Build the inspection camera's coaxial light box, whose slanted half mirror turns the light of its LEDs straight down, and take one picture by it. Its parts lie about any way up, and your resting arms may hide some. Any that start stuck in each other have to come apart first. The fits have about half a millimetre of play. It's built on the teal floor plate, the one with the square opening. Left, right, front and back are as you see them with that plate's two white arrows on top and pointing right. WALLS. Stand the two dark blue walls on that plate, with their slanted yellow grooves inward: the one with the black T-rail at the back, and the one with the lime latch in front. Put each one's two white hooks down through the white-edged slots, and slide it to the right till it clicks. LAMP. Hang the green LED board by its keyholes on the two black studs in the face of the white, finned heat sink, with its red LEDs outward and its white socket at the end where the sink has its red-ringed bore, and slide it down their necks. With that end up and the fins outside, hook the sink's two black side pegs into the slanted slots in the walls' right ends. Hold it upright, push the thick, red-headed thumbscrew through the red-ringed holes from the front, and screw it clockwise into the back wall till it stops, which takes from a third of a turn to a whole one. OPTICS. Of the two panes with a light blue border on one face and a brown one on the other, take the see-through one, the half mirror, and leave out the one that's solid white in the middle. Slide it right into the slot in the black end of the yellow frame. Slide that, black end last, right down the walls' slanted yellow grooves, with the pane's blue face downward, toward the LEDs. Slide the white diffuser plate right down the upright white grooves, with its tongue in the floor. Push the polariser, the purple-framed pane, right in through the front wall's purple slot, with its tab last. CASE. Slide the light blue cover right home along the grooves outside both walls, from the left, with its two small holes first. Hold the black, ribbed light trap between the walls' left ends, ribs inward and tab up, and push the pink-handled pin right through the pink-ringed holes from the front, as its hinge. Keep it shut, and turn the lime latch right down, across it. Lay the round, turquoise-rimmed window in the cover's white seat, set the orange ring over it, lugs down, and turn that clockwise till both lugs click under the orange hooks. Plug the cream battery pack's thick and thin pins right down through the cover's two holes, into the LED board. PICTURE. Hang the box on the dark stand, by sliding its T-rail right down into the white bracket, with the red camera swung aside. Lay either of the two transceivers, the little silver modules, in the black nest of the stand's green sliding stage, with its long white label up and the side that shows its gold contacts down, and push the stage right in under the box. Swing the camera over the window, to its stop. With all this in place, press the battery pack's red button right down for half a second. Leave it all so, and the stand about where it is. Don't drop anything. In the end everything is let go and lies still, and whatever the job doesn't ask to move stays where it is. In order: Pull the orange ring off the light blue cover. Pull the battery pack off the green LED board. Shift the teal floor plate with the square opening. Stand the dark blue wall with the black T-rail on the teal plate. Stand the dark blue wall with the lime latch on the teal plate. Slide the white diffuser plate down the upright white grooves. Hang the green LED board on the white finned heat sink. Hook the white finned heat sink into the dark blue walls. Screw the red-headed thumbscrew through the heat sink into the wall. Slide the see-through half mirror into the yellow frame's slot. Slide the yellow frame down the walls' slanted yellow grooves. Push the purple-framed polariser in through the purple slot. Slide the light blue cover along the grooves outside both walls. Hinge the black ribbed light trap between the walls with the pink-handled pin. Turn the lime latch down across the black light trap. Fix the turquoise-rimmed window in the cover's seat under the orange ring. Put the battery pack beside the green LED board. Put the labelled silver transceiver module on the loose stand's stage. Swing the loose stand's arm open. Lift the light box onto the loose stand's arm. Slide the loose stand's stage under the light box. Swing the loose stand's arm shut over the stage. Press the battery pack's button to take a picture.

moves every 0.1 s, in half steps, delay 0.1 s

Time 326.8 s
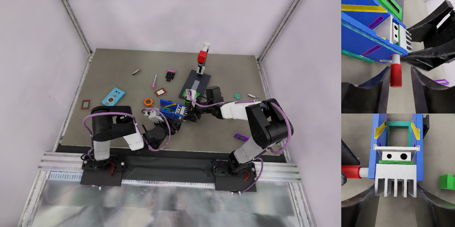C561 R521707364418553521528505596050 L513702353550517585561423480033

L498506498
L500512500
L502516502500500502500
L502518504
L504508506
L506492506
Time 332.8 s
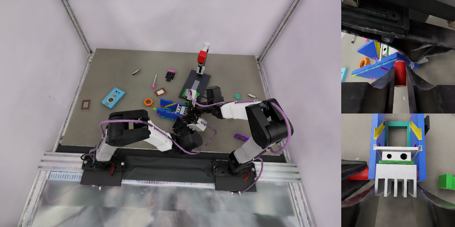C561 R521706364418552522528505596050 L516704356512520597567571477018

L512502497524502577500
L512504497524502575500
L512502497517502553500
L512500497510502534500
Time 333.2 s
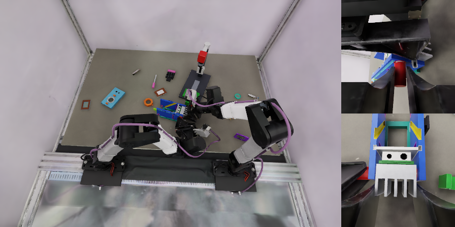C561 R521706364418552522528505596050 L516704356507512599538592487018

L512500497505502516500
L512500497502502508500
L512502497
L512502497
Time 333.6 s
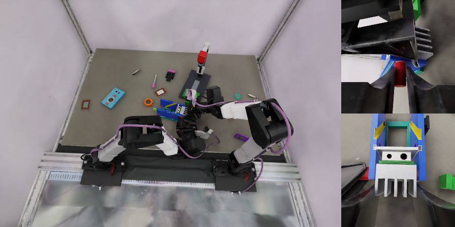C561 R521706364418552522528505596050 L516704356506510599531594488018

L512500497
L510500498
L510500498
L510500498498502496500
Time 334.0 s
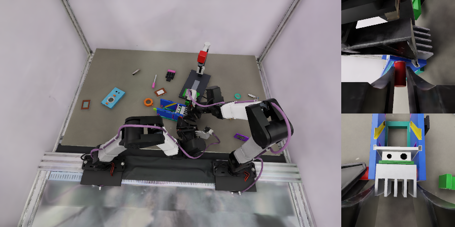C561 R521706364418552522528505596050 L516704356505510599529595489018

L510500498498504494500
L510500498498504496500
L510500498498504494500
L508500498498502494500
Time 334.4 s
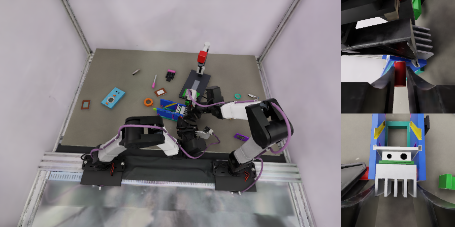C561 R521706364418552522528505596050 L516704356505510599529595489018

L508500498498502494500
L508500498
L508500498
L508500498
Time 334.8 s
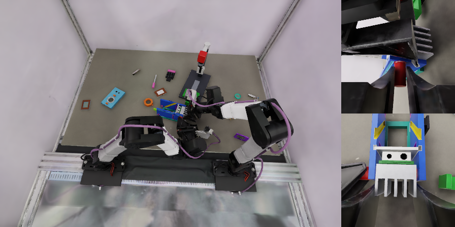C561 R521706364418552522528505596050 L516704356504510599530595490018

L508500498
L508500498
L508500498
L508500498
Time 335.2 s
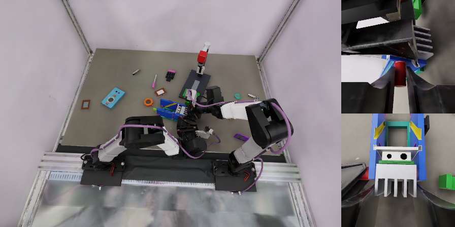C561 R521706364418552522528504596050 L517704356504510599531595490018

L506500498
L508500498498504498529
L508500498498504498529
L502500498500504500522
L476500505502494508500
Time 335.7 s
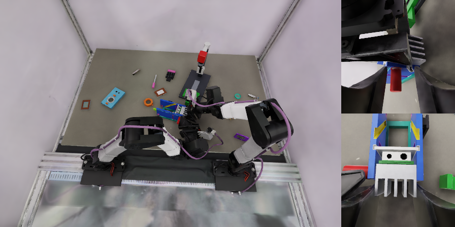C561 R521706364418552521528505596050 L522704355512512599536592484046

L464500510505490512500
L462502510505490516500
L468500508505490514500
L476494507504490510500
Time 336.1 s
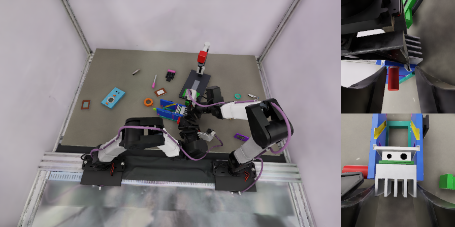C561 R521706364418552521528505596050 L520705355511512599532593485046

L486492507504492504500
L490494506502494502500
L496496504
R500496498 L500494500491500474500
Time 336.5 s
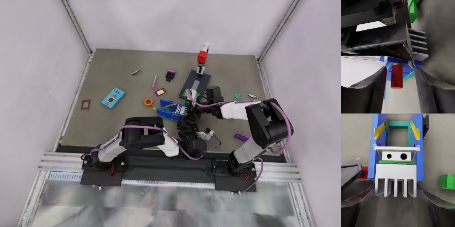C561 R521706364418552521528505596050 L518704355507511599531594488046

R498494496502500498490 L502492498482500449500
R498494496 L502490498474502425500
R498492498 L506488500470504409500
R498492498 L504500498466504406500
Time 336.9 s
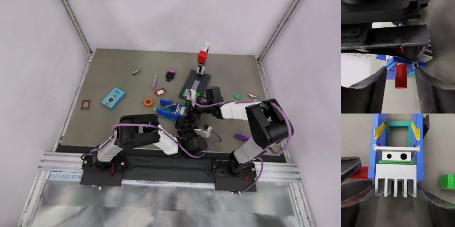C561 R521707364418553522529505596050 L517701356509515599554582483046

R498492500 L506512496464506406500
R498492500 L508518494462508406500
R498492500 L510516492461508404500
R498492500 L514512491461508402500
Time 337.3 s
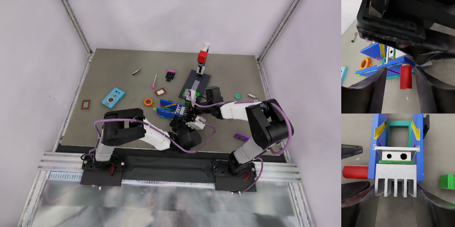C561 R521706364418554522529505596050 L514701357516523596581552474046

R500492500 L522504491463506396500
R500494502 L526500491463506394500
R500494502 L528498491465506392500
R500496504 L528494493465506392500
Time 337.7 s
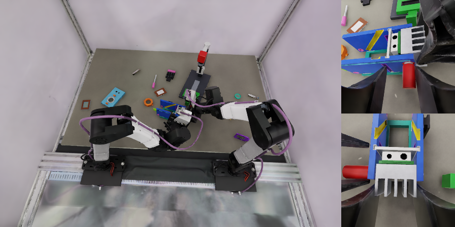C561 R521706363419554521529506596050 L512704356527529592595510469046

R500496504 L526490493465506392500
R500496504 L526486495467506391500
R500496504 L524484495467506391500
R500496504 L522482495467504389500
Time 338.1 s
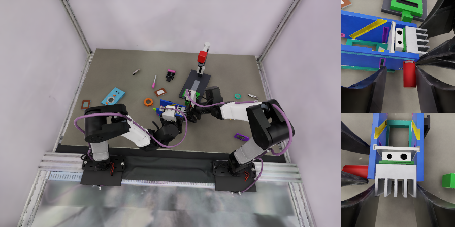C561 R521706363419554521529506596050 L512705356539528588589464472046

R500496504 L522482495467504389500
R500496504 L526486493476506417500
R500496504 L527488489483508445500
R500496504 L525484489492508466500
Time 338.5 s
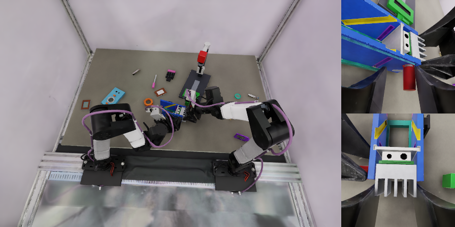C561 R521706363419554521529506596050 L512705357546521586569431480046

R500496504 L524486489495508476500
R498496504 L520496489495510484500
R498496504 L516504489496510490500
R498496504 L514506489496508494500
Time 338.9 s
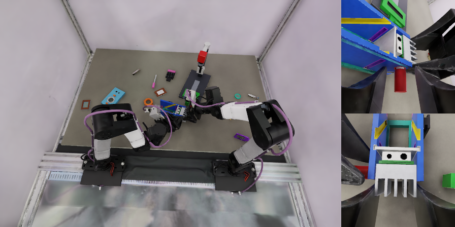C561 R521706363419554521529506596050 L514703356549518585562424480046

R498496504 L508508492498506498500
R498496504 L504504496
R498496504
R498496504
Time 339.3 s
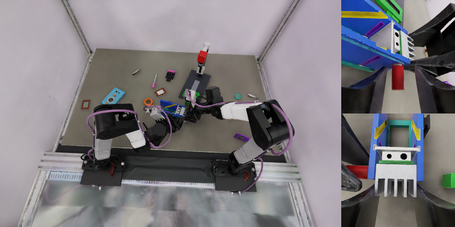C561 R521706363419554521529506596050 L515703356552518584560423479046

R498496504
R498496504
R498496504
R498496502 L496506498
R498496502 L496510496500496502500
R498496504 L496510496
R498496504 L498506498
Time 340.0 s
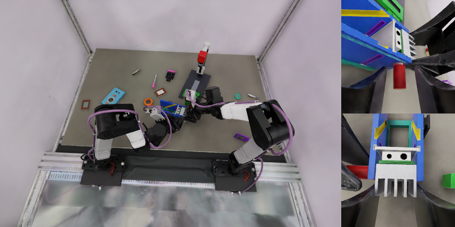C561 R521706363419554521529506596050 L514705356551519584561424480046

R498498502
R498496502 L500496500
R498498502 L500496498
R498498504
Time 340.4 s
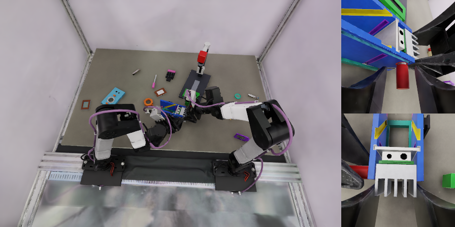C561 R521706363419554521529506596050 L514705356550519584562424480046

R498496504
R498498504 L502498498
R498498502
R498498502
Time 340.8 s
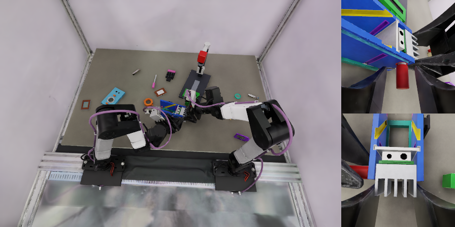C561 R521706363419554521528506596050 L514705356549518585562424480046

hold
R500498504
R500498502
L502498500500502500495
L502498500500502500495
L502498500500502500492
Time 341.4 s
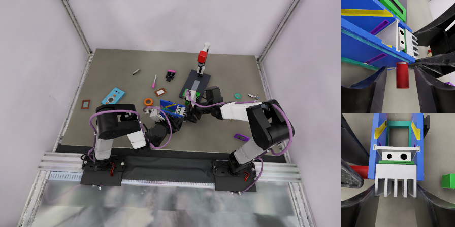C561 R521706363418554521528505596050 L514705356549518585562424481042

L502498500500502500492
L502498500500502500492
L502498500500502500492
L502498500500502500492
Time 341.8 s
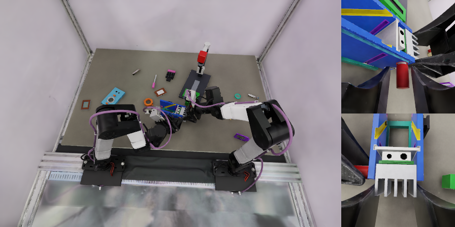C561 R521706363418554521528505596050 L514705356550518585562424480032

L502498500500500500492
L502498500500500500492
L500498500500500500492
L500498500500500500492
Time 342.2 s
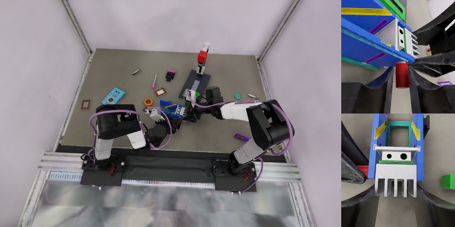C561 R521706363418554521528505596050 L514704355550518584561423480021

L498500502500498500492
L498502500500498500492
L498502502500498500495
L498502502500498502495
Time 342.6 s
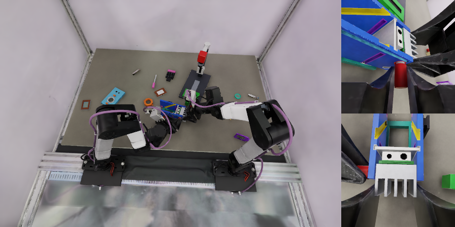C561 R521706363418554521528505596050 L515704355551518584561423480019

L498502502500498502506
hold
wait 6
L498500500507500522500
L500500500514500541500
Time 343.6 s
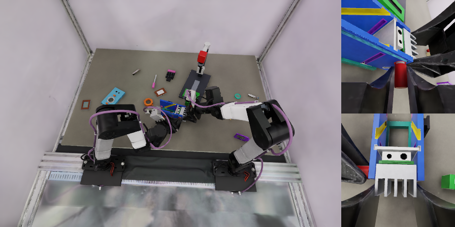C561 R521706363418553521528505596050 L515704356550518585561424480019

L500500498519500561500
L500500498523502573500
L500500498526502577500
L500500498526504579500
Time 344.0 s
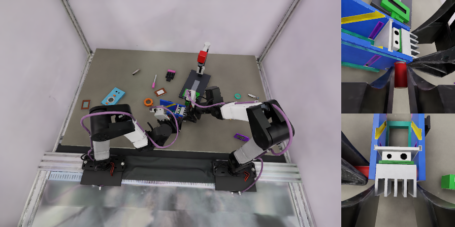C561 R521706363418553521528505596050 L515704356543524587580446475019

L502500496526504579500
L502500496526506579500
L502500494526506579500
L502500494524506579500
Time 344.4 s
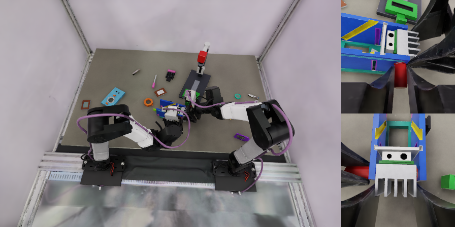C561 R521706363418553521528504596050 L515703356533528590594486470019

L504500496526504579500
L506502498526504579500
L506502498526504577500
L506502498526504577500
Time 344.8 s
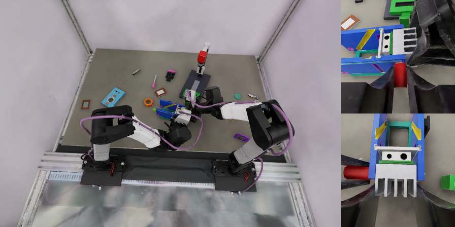C561 R521706363418553521528505596050 L515703356524528593593521469019

L506504498526504577500
L508504498526504575500
L508504496526504575500
L508504496526504575500
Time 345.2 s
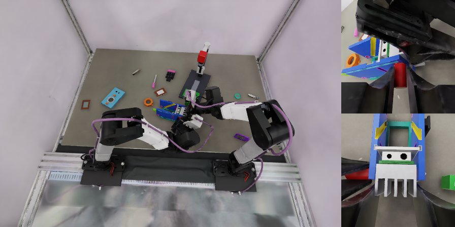C561 R521706363418553521528505596050 L516703356516524596579556473019

L508504496526504575500
L508504496524504575500
L508506496524502575500
L508506498525502573500
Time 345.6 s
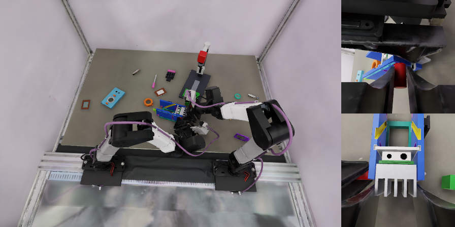C561 R521706363418553521528505596050 L516703356508516598548586482019

L508504498519502553500
L508504498511502529500
L508502498505502512500
L508502498
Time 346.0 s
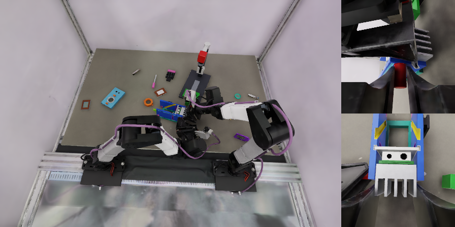C561 R521706363418554521528505596050 L516704356506512599531594487019

L508502498
L508502498
L508502498
L508502498
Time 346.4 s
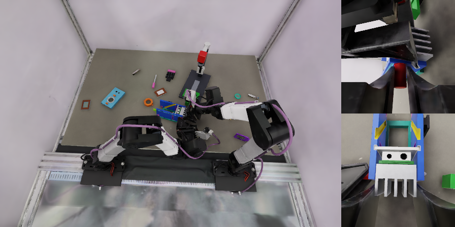C561 R521706363418554521528505596050 L516703356506511599529595488019

L508502498
L506502498
L506502498
L506502498
